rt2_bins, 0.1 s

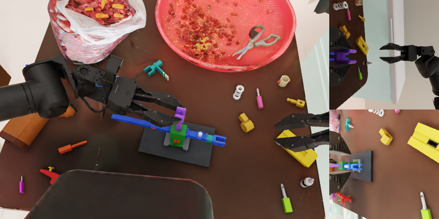R 351 -312 179, 10 69 -71, -99 14 0, 32. L 379 -49 189, -14 -95 -26, -99 15 0, 28. Camera 73 -45 819, 45 4 -89, 9 -100 0

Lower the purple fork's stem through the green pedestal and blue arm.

0 128 128 128 128 128 128 177 128 128 126 128 128 128 218
